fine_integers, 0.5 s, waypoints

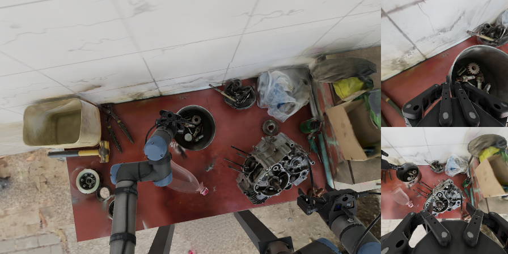R 372 -364 419, 47 1 -88, -1 -100 -1, 88. L 712 67 132, 40 -23 -89, -48 -88 1, 8. Camera 564 18 1343, 9 -2 -100, -18 -98 0
37194,-36353,41902,-30368,184,-7565,8760,71246,6652,13168,28409,-7188,6910,841

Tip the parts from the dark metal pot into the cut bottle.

37195,-36354,41903,-30368,184,-7566,8760,61845,12265,14475,30057,-4261,2187,15
